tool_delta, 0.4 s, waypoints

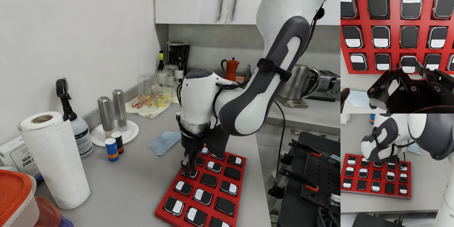R 76 447 413, 0 100 -1, -44 -1 -90, 41. Camera 483, 1 48 88, 100 -2 0

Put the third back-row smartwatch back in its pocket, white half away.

R503499498501499501460
